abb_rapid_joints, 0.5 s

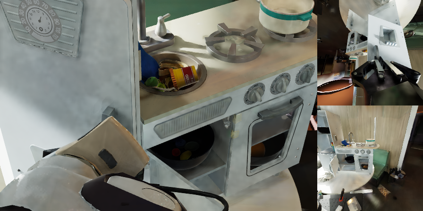R joints -30 -55 65 -122 -6 115 74, 414 280 157, 63 -56 -54, 66 75 0, 15. Camera -43 503 670, 63 -43 -65, -57 -82 0
MoveAbsJ [-30.5,-54.6,64.5,-121.9,-6.2,115.2,73.9], vmax, fine, tool0;
g_MoveTo 15.1;

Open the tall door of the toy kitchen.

MoveAbsJ [-46.6,-53.5,78.3,-97.4,-2.1,94.6,81.2], vmax, fine, tool0;
g_MoveTo 0.0;
